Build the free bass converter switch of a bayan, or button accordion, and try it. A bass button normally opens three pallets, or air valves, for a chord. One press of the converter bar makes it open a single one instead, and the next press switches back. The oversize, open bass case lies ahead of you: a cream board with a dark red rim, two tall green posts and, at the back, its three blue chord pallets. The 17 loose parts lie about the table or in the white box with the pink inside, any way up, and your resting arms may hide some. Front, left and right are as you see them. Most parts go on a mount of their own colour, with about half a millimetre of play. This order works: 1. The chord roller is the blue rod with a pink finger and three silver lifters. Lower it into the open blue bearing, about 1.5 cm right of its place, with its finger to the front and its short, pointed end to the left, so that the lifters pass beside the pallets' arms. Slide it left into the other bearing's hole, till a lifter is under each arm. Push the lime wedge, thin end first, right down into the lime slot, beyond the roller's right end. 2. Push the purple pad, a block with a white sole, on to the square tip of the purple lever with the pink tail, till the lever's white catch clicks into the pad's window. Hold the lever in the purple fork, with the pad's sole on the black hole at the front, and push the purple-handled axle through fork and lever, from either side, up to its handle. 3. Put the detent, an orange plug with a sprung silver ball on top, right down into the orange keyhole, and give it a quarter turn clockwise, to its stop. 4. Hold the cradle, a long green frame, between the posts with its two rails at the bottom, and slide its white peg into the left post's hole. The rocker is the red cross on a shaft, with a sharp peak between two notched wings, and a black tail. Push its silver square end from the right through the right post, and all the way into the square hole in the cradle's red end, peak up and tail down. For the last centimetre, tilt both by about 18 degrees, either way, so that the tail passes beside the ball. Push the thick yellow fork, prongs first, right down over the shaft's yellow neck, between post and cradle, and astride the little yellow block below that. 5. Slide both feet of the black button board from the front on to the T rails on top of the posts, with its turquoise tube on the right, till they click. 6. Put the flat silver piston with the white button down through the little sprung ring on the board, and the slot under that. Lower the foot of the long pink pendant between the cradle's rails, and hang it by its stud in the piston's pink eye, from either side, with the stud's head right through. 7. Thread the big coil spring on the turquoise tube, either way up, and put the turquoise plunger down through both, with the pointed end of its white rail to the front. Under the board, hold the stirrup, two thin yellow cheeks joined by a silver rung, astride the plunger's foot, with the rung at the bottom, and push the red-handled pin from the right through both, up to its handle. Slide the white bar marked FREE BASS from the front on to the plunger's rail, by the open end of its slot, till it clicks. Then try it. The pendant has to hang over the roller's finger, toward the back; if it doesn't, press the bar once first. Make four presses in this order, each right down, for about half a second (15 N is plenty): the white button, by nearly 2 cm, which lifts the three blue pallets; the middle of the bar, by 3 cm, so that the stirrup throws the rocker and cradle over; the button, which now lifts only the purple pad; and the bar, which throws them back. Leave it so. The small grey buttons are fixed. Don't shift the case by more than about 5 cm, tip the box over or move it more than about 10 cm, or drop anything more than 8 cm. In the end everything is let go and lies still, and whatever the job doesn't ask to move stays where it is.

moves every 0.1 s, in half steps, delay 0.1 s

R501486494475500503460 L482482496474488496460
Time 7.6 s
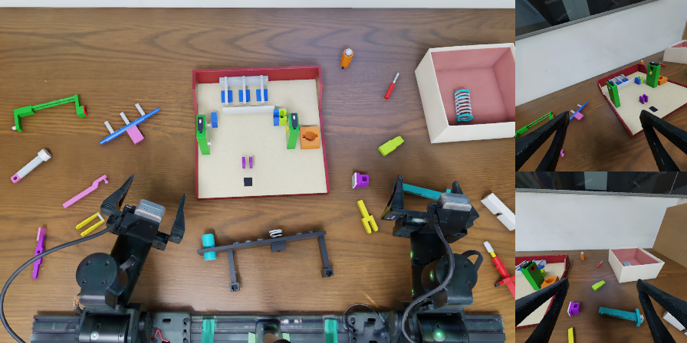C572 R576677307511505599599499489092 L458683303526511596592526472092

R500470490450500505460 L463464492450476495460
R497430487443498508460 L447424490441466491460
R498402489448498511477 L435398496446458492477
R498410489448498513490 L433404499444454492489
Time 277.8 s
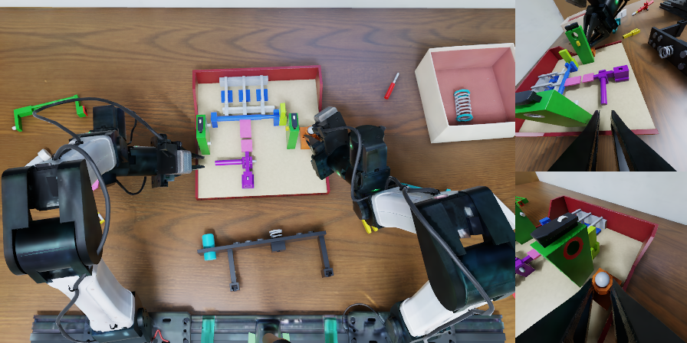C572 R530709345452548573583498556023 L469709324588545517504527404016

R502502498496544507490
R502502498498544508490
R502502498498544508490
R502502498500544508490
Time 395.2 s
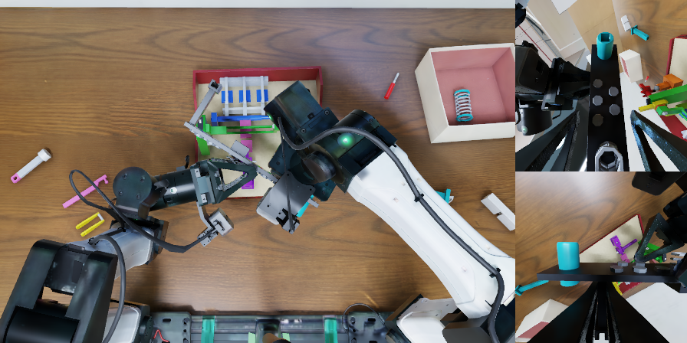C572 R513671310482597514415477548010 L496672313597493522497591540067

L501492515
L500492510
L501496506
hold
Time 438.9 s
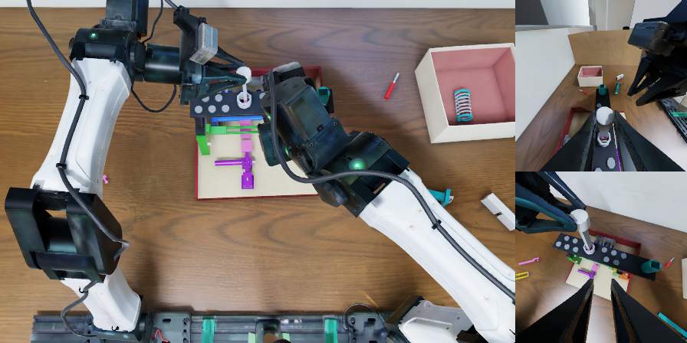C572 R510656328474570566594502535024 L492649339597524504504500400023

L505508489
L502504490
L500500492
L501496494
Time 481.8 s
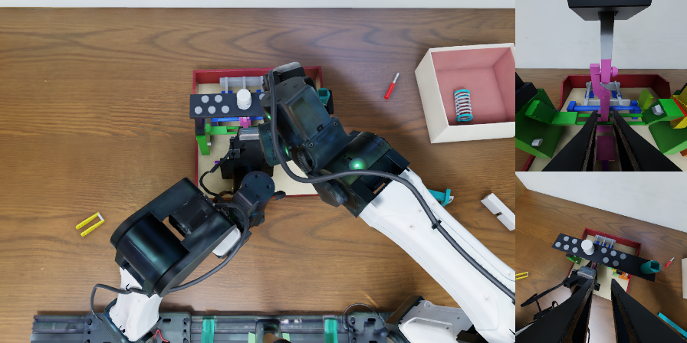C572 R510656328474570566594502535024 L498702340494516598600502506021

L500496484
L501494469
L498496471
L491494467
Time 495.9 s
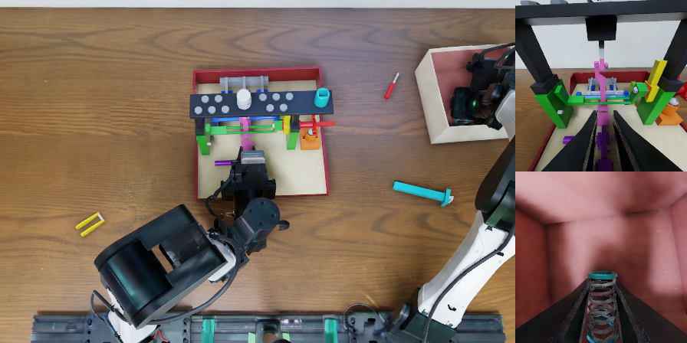C572 R618720367499587549600503495032 L498699327495516599600503505021

R509382525513500495490 L488468471
R511380525513500495490 L486470470
R509378523513500495490 L483476467
R506376518511500494490 L483474467
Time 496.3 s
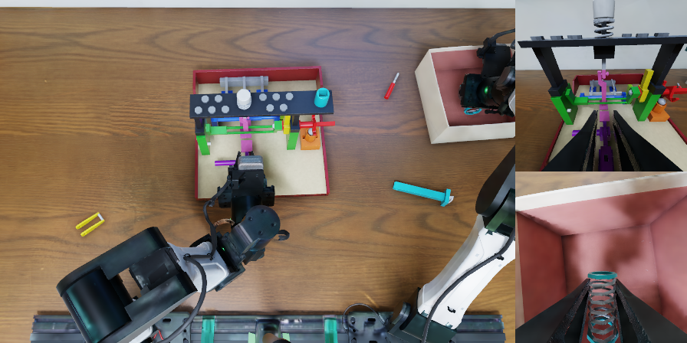C572 R618708368499587549600503495032 L497693322495517598600502504021

R485362519509490486490 L479474465
R467346521508480475490 L476472462
R433348524505462458490 L472474461498496498500
R410356525502450445490 L468474460
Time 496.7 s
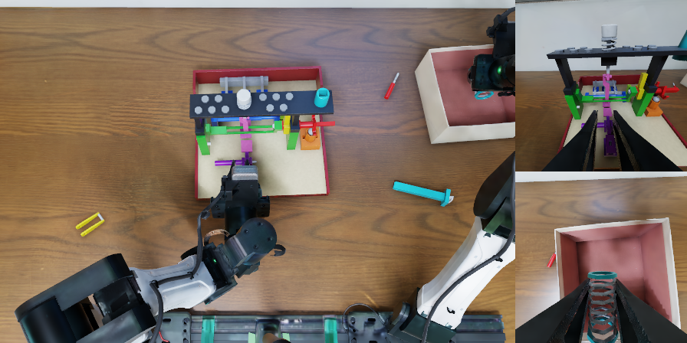C572 R614692370499588547600500501032 L495688316496517598600503504021

R397374514498440434490 L467476464496500499500
R398386506496438427490 L466478468495504503500
R405394495495436423490 L472488488483518513500
R410392492497436421490 L480500506471530520500
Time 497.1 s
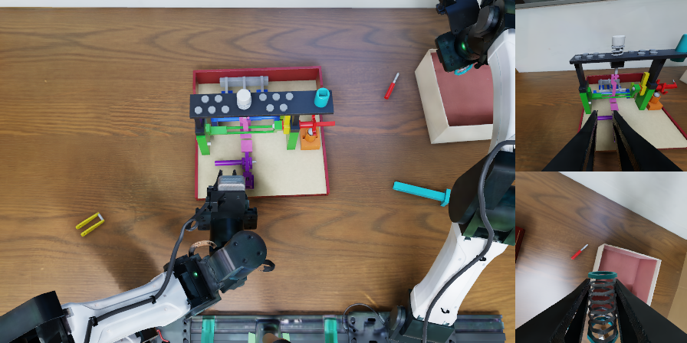C572 R593675373506589545590476535032 L489684309496521598600506502021

R413392485497436421490 L498508528458548523500
R415390479499438420490 L522504540453564520500
R418390472499438420490 L541478544453584508500
R419388466499438420490 L549464537455598498500
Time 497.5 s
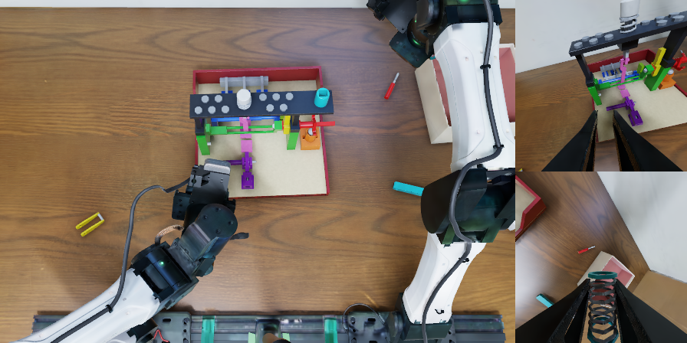C572 R572663372520587546557452566032 L480686313506544589597519485021

R423386460500440418490 L548444525470600485500
R424386456500442418490 L550430513483600476500
R425388449500444416490 L545430502493586474500
R429388443502446416490 L539428498502574472500
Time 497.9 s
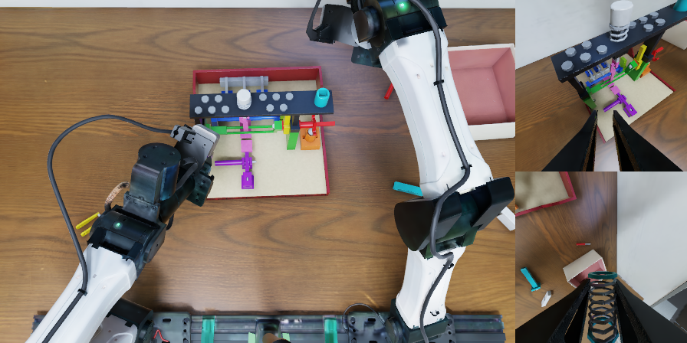C572 R552651366532579552509443582032 L478680318537560571586508449021

R436394439501448414490 L530426496508560471500
R439396435501448414490 L519428498510550474500
R445412435499452414490 L510426500512544474500
R449428435497454413490 L503424503516540475500
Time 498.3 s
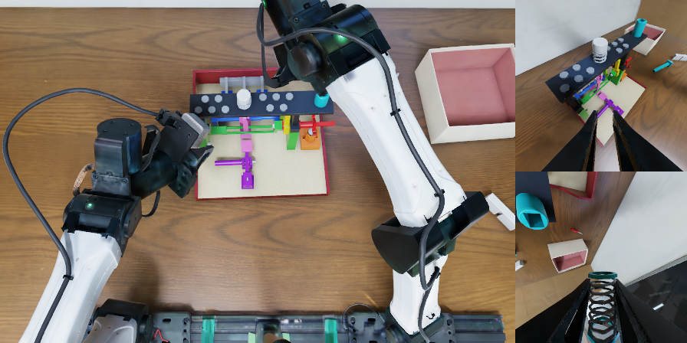C572 R534641356541567562460453578032 L478672318560554560572498430021

R470476450491466422490 L497420505518538473500
R490524463483478427490 L491418504521536472500
R509554477482490443490 L481406510526536467500
R519560488485496456490 L473398512531538464500
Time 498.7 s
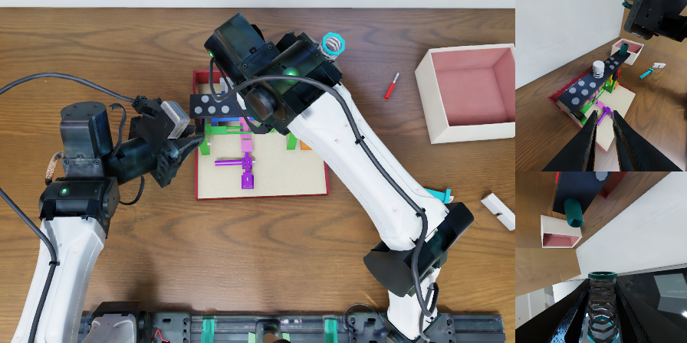C572 R525640348547557567432475569032 L475665319571545555563495422021

R521552490488498469490 L469406538535540463500
R519546488491498475490 L468418561539540462500
R516534491498500481490 L495464579529532472500
R514524493501500486490 L523506581511524478500
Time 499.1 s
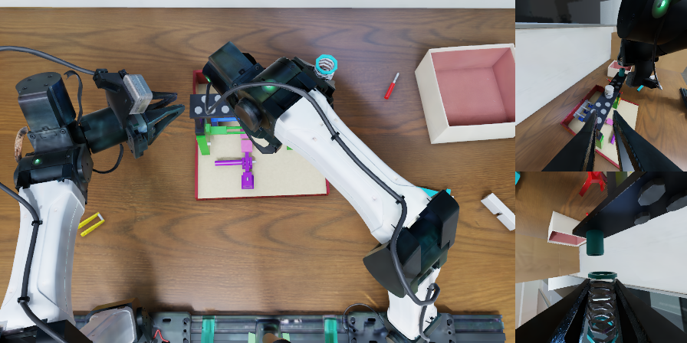C572 R526655347556556560428497570032 L468653330584520550550503413021

R513510495506500491490 L540532580498516483500
R511500494508500492490 L550546579489510485500
R513488495508500493490 L532530550486506489500
R511490494506500493490 L514512530488500491500
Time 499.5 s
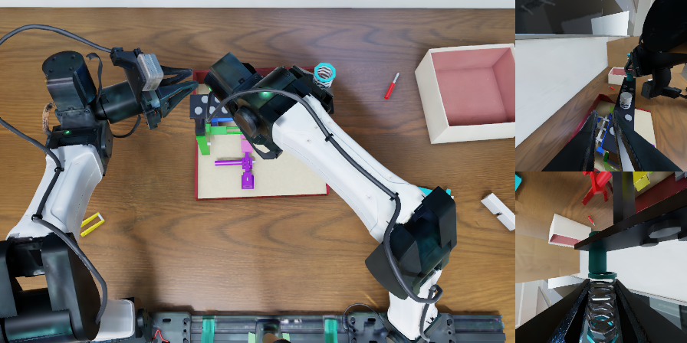C572 R527660346557555560428499570032 L473660343589512543543505410021

R510488494504500493490 L500492516495500495500
R510488494504500493490 L499492512
R509490496504500493490 L500494510
R509488496506500493490 L500494510
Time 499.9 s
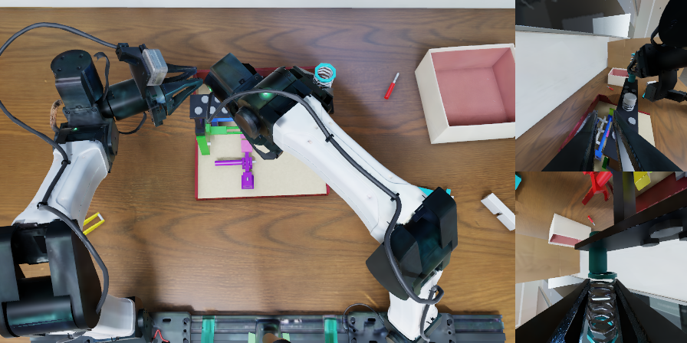C572 R527660346557555560428498570032 L474660344589511544544501410021

R509490496504500493490 L500496508
R505488497 L501500504
R502490498
R502494498
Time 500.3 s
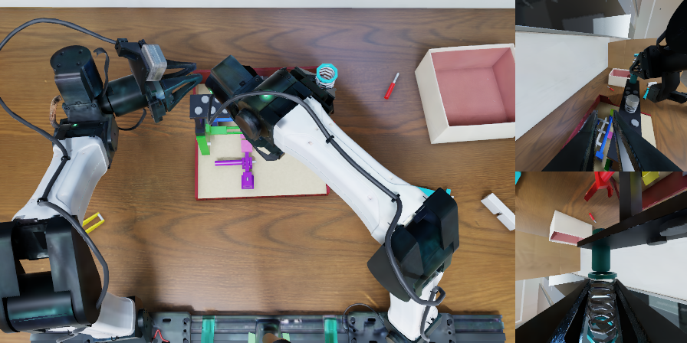C572 R528659346559553561428499570032 L474660346589511544544501410021

R502496498
hold
hold
hold
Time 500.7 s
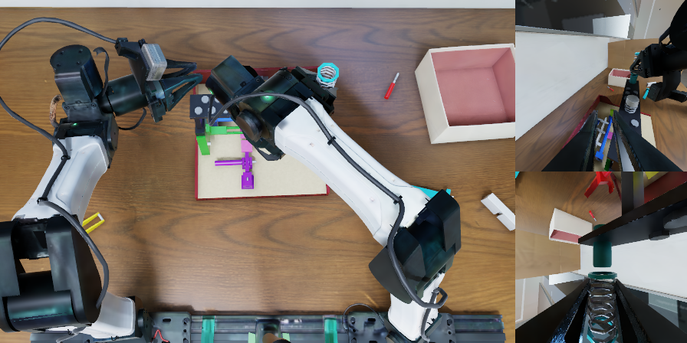C572 R528658346559552562428499570032 L474660346590511543543501410021

hold
hold
R500506500
R500510500
R500512500
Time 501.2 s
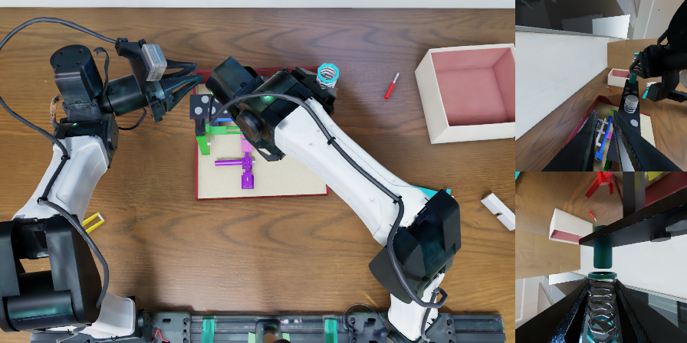C572 R528659346560552561428500570032 L474660346590511543543500410021

R500510502
R500506502
R500504500
R498504502
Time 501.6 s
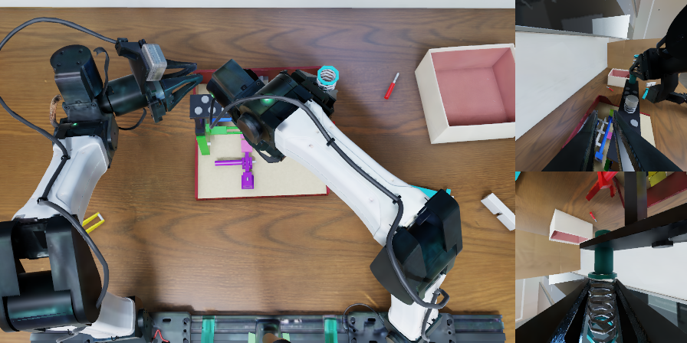C572 R529660345560552561428500570032 L474660346590511543543500410021

R498504502
R498504502
R498504502
R498504502
R498504502
R498504502
R498504502
R498504502
R498504502
R500504500
R500504500
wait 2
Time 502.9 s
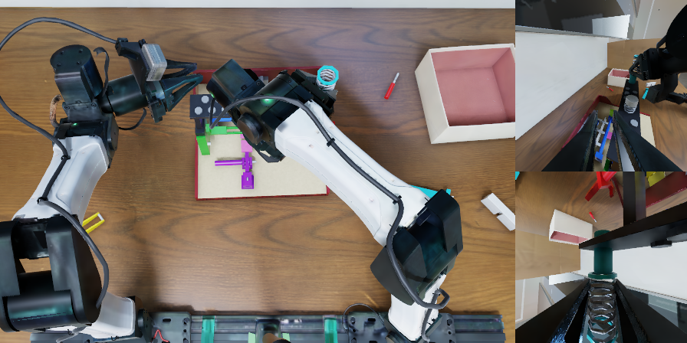C572 R528660346559552562428499570032 L474660346590511543543500410021

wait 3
R503502503
R507498508
R505498505
R505498503
R505498503
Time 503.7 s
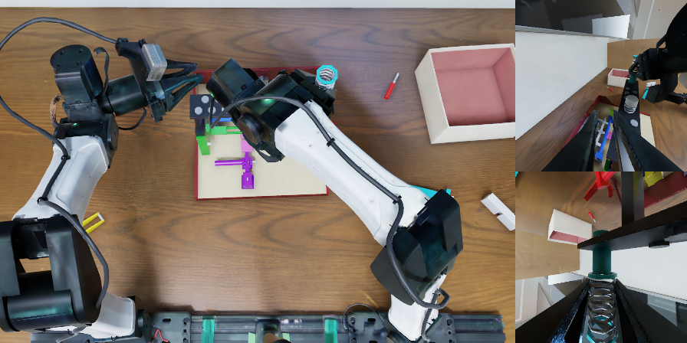C572 R528660346559552562428500569032 L474660346590511543543500410021

R505498503
R505498503
R506498501
R506498501
R506498501
R504498501
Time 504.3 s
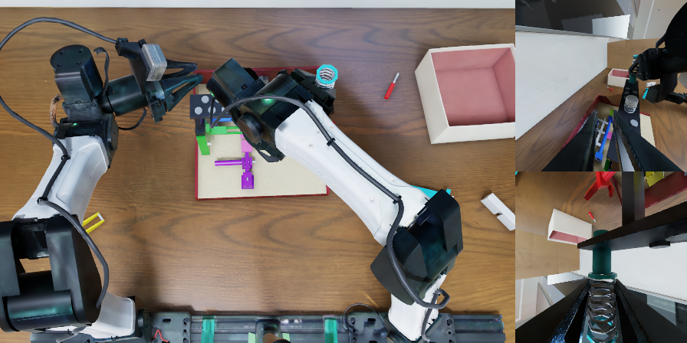C572 R528660346559552562428500569032 L474660346590511543543500410021

hold
R500494500
R500494500
R500494500
R500494500
R500494500
R500494500
R500494500
R500494500
R500496500
R496498499502498500490
R492500498
R494504499
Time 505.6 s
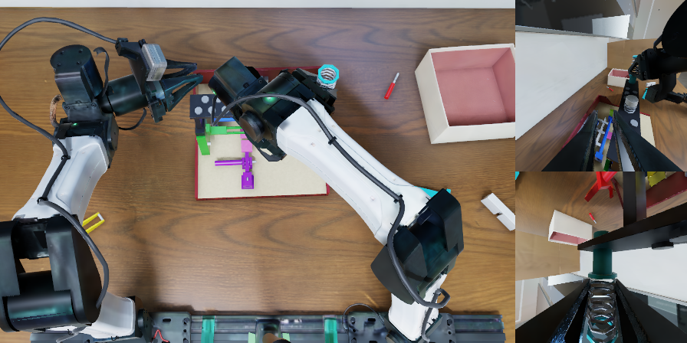C572 R529660346559553561428500569032 L474660346590511543543500410021

R496506499
R498510498
R498514498
R499512496
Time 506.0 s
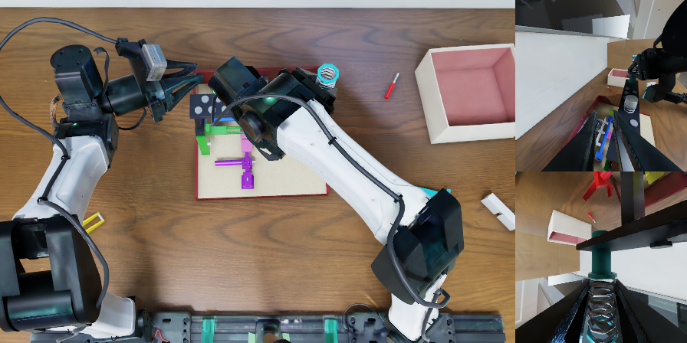C572 R529660347559552562428499569032 L474660346590511543543500410021

R498510498
R497510497
R497510497
R497510497
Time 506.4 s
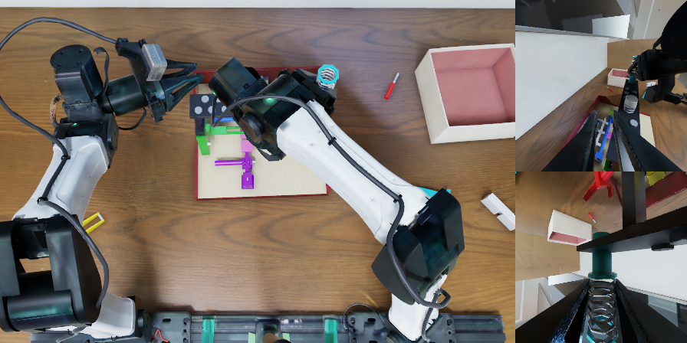C572 R529661347559552562428499569032 L474660346590511543543500410021

R497508497
R497504497
R497504497
R497502497
